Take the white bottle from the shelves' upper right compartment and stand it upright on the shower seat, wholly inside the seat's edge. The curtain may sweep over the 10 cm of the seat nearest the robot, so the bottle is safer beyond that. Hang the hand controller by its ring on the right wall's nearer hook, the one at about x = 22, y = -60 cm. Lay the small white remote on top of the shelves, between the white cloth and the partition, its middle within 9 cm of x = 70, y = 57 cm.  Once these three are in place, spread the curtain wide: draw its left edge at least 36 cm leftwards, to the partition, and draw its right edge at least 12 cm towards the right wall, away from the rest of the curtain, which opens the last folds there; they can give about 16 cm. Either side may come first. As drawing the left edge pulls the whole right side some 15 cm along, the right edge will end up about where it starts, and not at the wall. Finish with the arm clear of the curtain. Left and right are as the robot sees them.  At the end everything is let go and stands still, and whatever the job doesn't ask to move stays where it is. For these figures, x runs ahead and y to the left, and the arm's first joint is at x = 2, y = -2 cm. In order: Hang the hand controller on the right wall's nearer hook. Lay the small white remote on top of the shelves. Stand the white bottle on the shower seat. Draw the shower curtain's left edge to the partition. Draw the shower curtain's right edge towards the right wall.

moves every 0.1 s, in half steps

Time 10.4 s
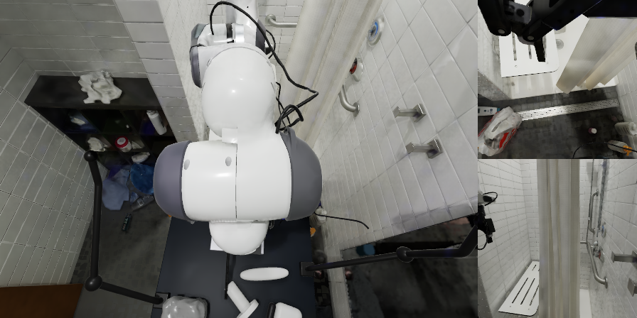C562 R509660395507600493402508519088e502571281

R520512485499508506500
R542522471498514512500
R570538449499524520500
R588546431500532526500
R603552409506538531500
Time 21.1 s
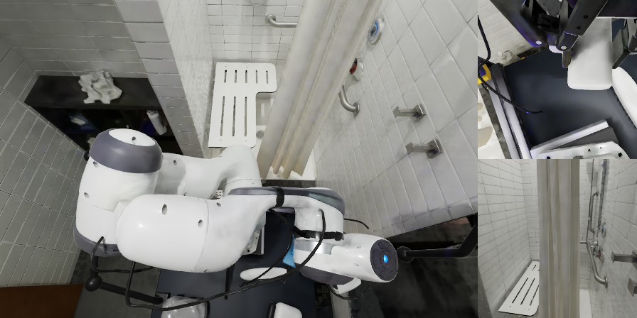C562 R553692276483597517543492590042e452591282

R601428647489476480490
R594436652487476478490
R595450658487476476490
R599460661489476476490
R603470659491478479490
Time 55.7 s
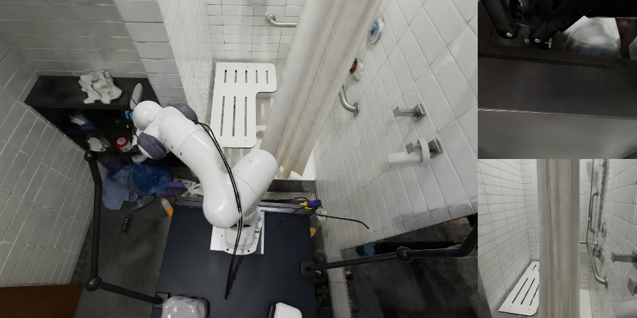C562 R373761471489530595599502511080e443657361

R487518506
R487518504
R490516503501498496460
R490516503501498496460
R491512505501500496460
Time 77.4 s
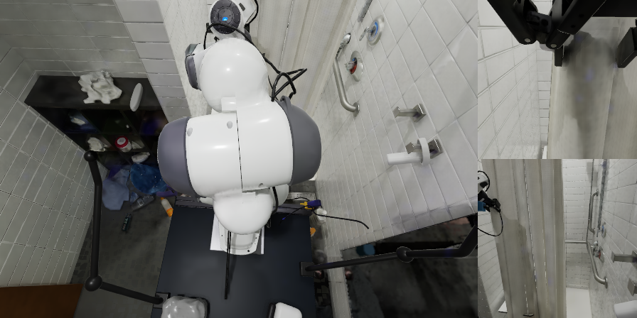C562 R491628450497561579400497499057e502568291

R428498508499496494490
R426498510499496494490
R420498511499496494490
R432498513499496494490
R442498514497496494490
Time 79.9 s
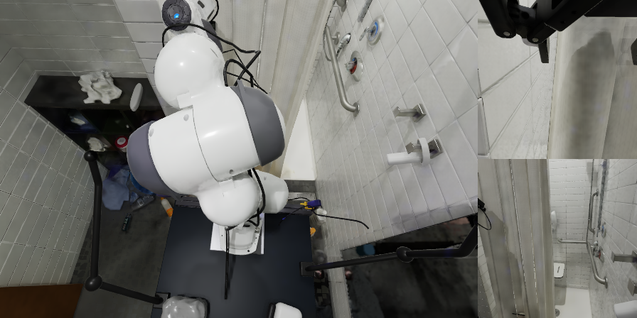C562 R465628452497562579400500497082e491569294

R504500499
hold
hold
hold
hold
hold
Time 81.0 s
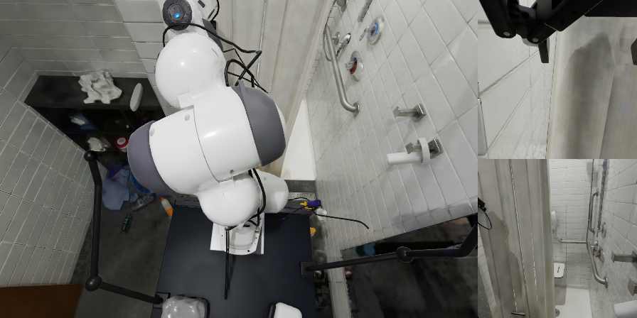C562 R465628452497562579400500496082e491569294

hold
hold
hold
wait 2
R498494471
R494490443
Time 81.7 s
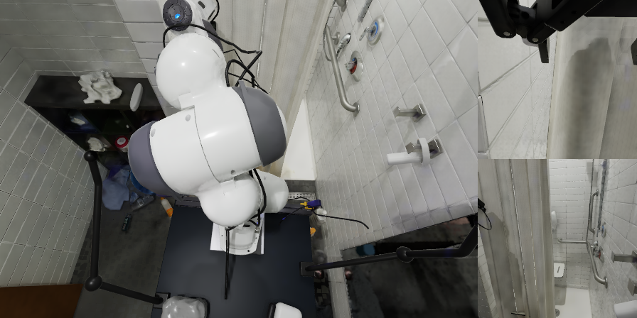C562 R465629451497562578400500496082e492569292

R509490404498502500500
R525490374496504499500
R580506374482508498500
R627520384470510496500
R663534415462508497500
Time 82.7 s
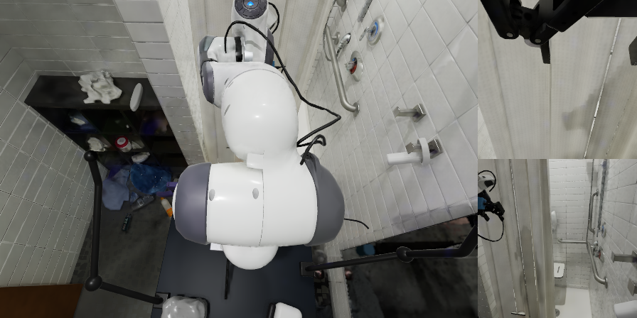C562 R511640426498584554400500498074e509574274

R663534506484486512463
R664532510490486513474
R666530515498486512484
R667526517507486511495
R665522519513488506500
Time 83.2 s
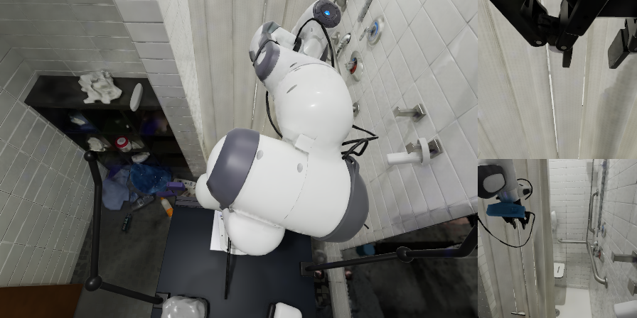C562 R544648425487585551401492489042e519573280

R665516521520490501500
R662510524527492496500
R660504526531494492500
R642502523532498490500
R626500521530500490500
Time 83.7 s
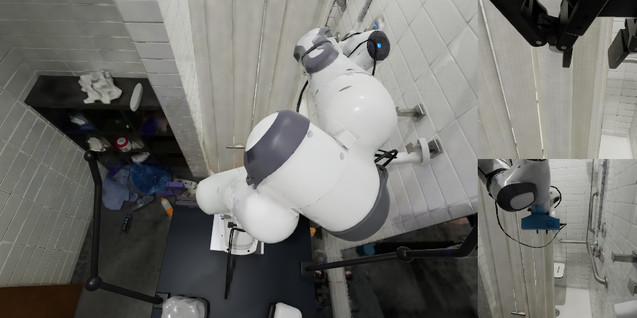C562 R573653426485576563402496483042e530574284

R582492519519502491500
R546484518513502494500
R522478517508502497500
R514476516506502497500
R514478514506502499500
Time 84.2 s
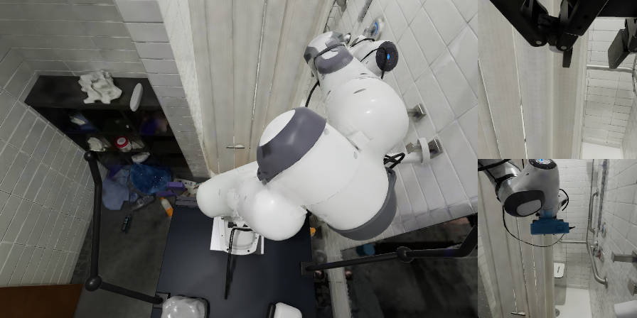C562 R579654426487574567402499482042e533575285

R514478512506502499500
R513482510
R509490507
R504496503
hold
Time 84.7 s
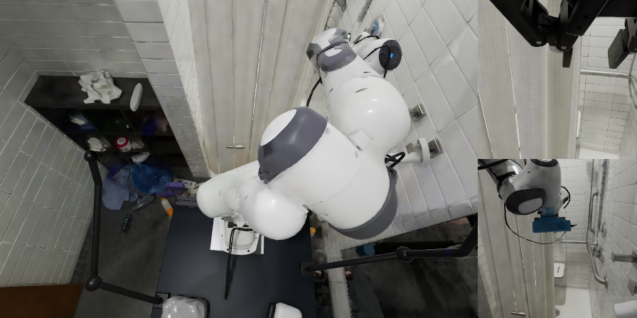C562 R581652428488572568402500483042e534575286

hold
hold
R496502530
R494502560
R494502576
R494502588
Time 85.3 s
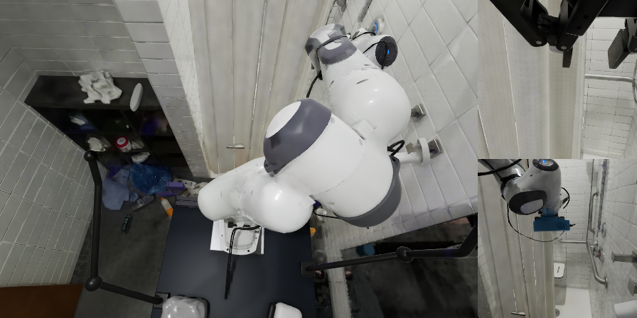C562 R579652435486570570402498482042e536575291

R497502584495502495500
R500502577495502495500
R504502557495502495500
R508500547497502495500
R507500539
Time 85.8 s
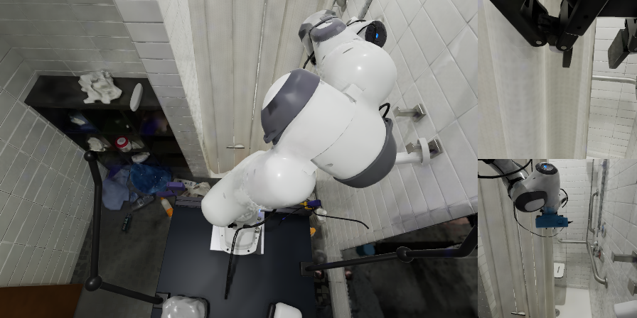C562 R577652448487571569402499482042e536573304

R506500533
R504498529
R503498523
R503498521
R504498519
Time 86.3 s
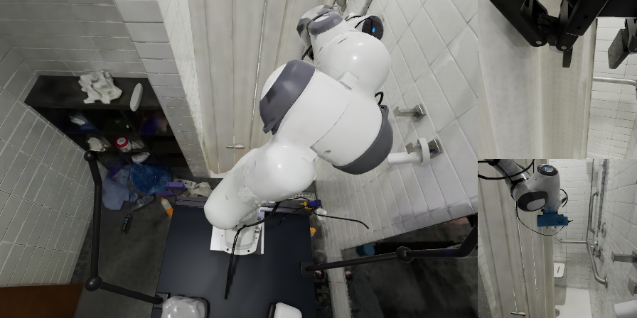C562 R577652453487572569402499482042e536573309

R501498520
R500498518
R500498514
R501498508
R503498505498502500460
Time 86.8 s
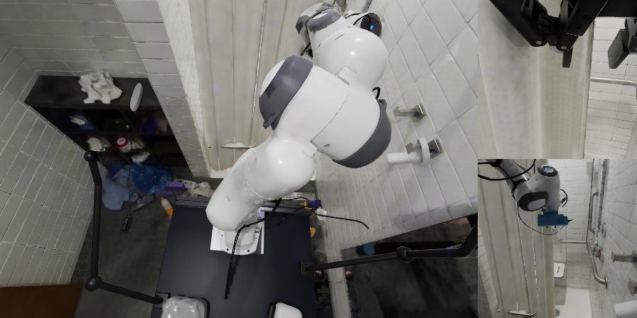C562 R577652455487572569402500482041e536573311

R502498502498502500460
R502498500498502500461
R502498500498502500472
R502498500500502500482
R500500500500502500493
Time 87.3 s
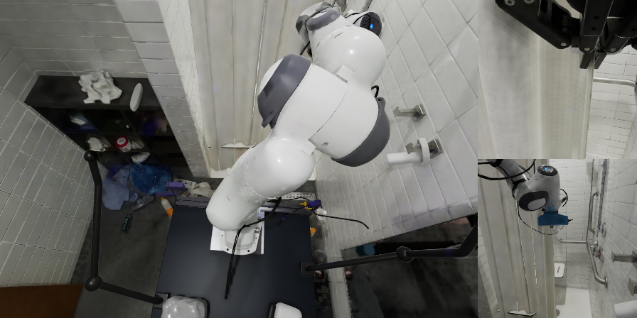C562 R577652455488572568401500483007e536573312

R498500500500500502494
R496500499500500502494
R496500499500500502494
R496500499
R496500499
R496500499
R496500499
R496500499
R496500499
R496500499
R496500499
R496500499
R496500499
R496500499
R496500499
hold
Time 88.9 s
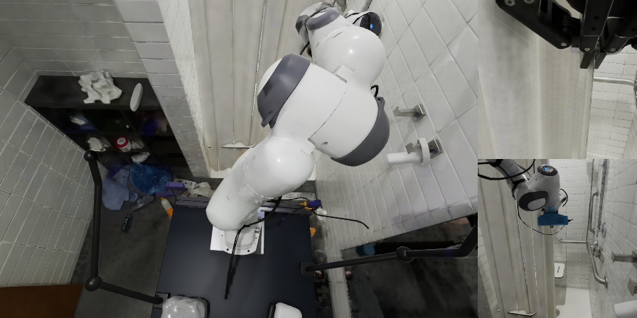C562 R577652455488572568401500483007e536573312

hold
hold
R522500503500490500494
R544500504500482500494
R569500509498470500494
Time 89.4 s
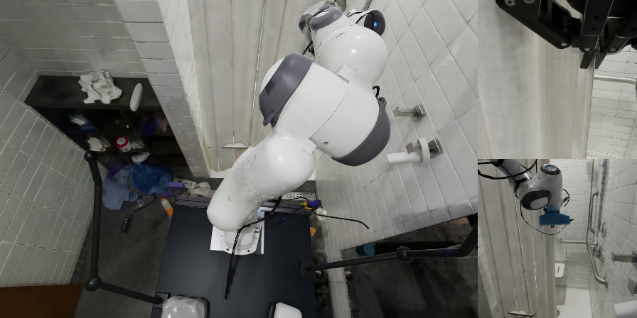C562 R580652455486573567402500480006e538574313

R587498514500462500494
R596498519502456500494
R599498526506454501494
R599498532506450501495
R592498535506452501495
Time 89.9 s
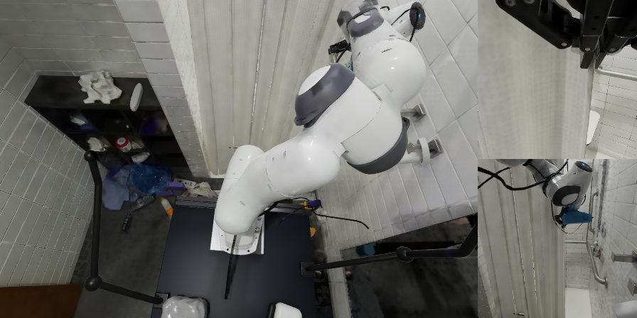C562 R596652455471575559409499457006e554584315

R574498536508460501495
R564498537506464501495
R554498534506468499495
R546498531504470499495
R540498530505474497495
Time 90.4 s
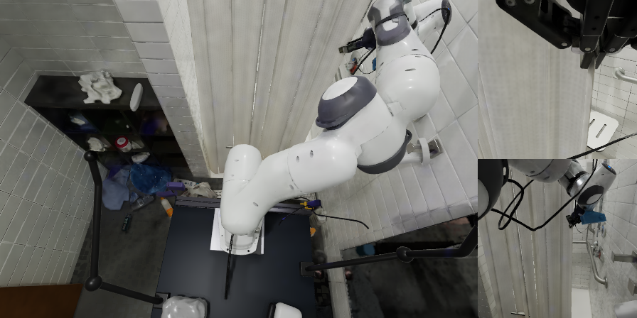C562 R606653457459574553419498441006e566597322

R533498527503480496495
R527498526503482496495
R525498524503482494495
R525498522503482494495
R525498522503480494495
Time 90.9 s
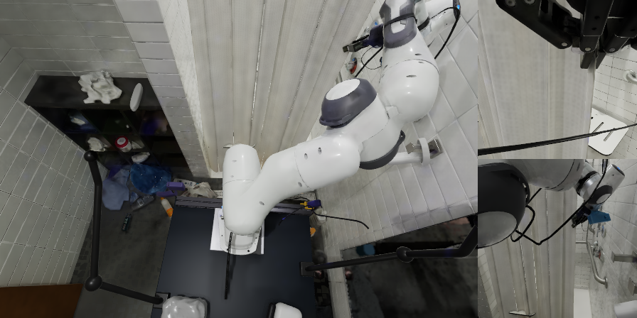C562 R610652458454573550425497434006e570604328

R525498522503482494495
R521498523503486494540
R515498522503490492540
R513498520503494492540
R514492518503496490537
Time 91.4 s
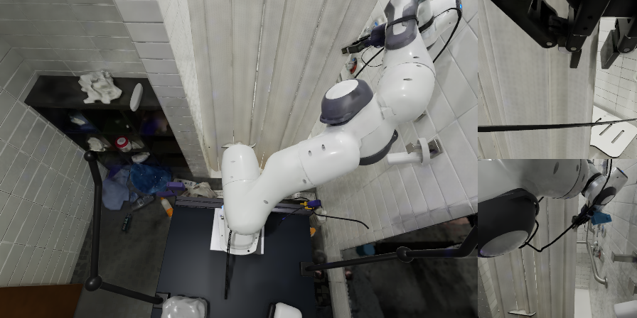C562 R611654459450573546429495430032e571609333

R516486514503496490527
R516484514503498490517
R514486512503498492507
R509492509503498494500
R506496503
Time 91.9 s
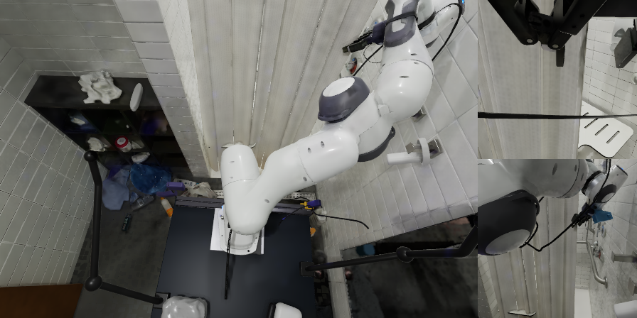C562 R612652461452574547430499429055e571610335

hold
hold
hold
hold
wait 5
R511498477500512500500
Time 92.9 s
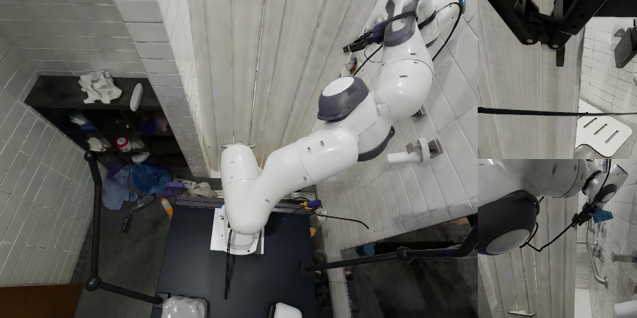C562 R613652461452574547430500429055e571609334

R526496455500524500500
R537494420500542500534
R537488392498554502534
R502492371494562501530
R467504360490568501521
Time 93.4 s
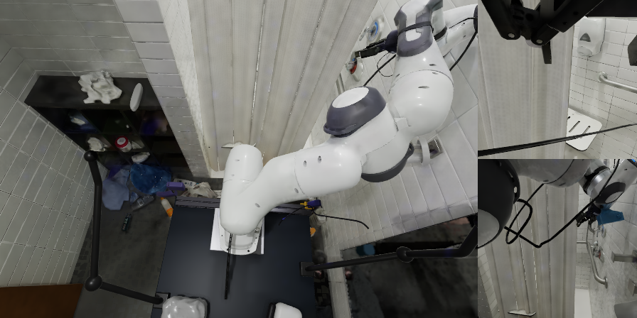C562 R623648449465571561415502448082e568599317

R435520358486570500511
R419542352480572499500
R423558354476572499500
R442574379476558499500
R455580387476556501500e356426472
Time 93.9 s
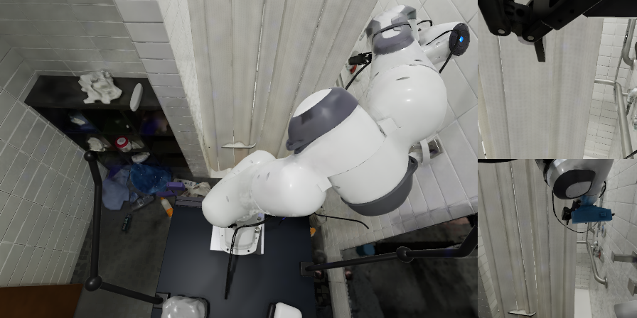C562 R612644428487572568402502480088e545578296

R470574413480546501500
R480556441488534502500
R491546464493522505500
R495536479495516505500
R496530487497512506500
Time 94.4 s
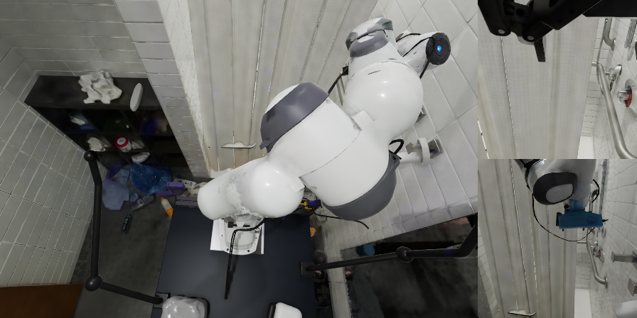C562 R609649421496576565400502492088e534573294

R497526490497512504500
R497526492497512504500
R497522492497510504500
R499516494500506502500
R500508498
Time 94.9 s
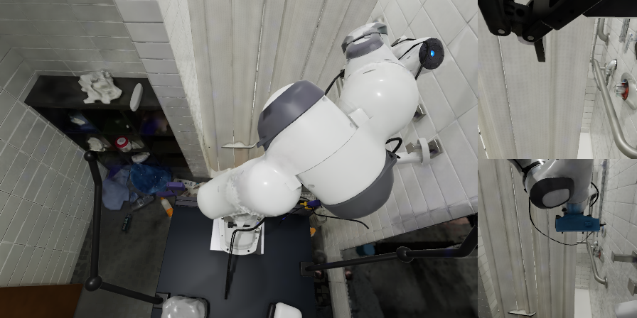C562 R609652419498577564400500497088e533573294

hold
hold
R500496500
R500496500
hold
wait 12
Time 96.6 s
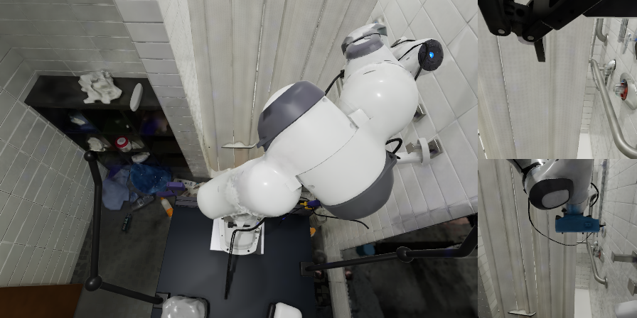C562 R609652419498576565400500497088e533573294

hold
hold
hold
hold
hold
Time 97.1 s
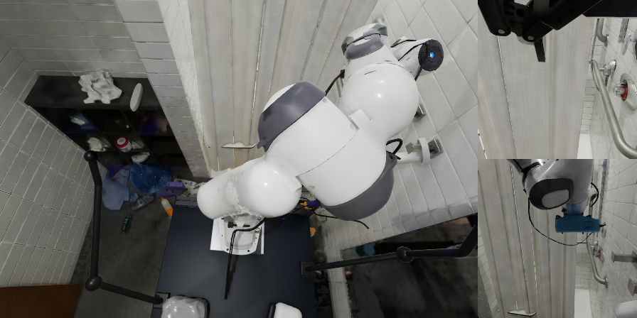C562 R609652419498576565400500497088e533573294

hold
hold
hold
hold
hold
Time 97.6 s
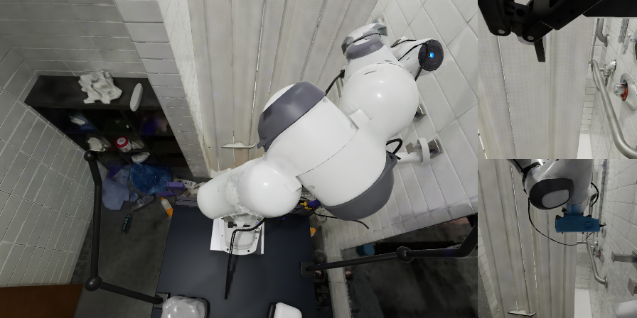C562 R609652419498576565400500497088e533573294

done
